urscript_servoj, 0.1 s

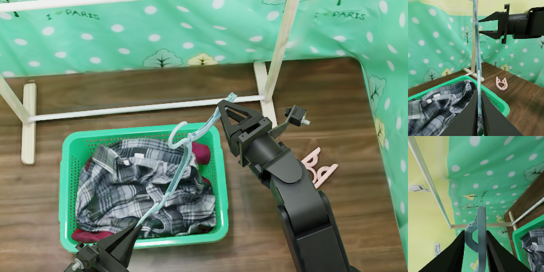R joints -8 -3 14 -110 -85 -34 17, 476 -32 343, 87 48 -10, -7 -8 -99, 27. L joints -20 -19 6 109 26 -45 -6, 302 150 275, 69 -72 -2, -72 -69 7, 4. Camera 89 59 1156, 39 -5 -92, -14 -99 0
servoj([-0.1437, -0.0481, 0.2474, -1.9263, -1.4912, -0.5952, 0.2937]) # right
rq_move(187) # right
servoj([-0.3406, -0.3301, 0.1032, 1.8996, 0.4517, -0.7938, -0.0968]) # left
rq_move(245) # left

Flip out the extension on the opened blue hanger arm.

servoj([-0.1423, -0.0511, 0.2481, -1.9247, -1.4929, -0.5822, 0.2996]) # right
rq_move(255) # right
servoj([-0.3312, -0.3154, 0.0744, 1.7837, 0.3369, -0.8115, 0.0081]) # left
rq_move(253) # left
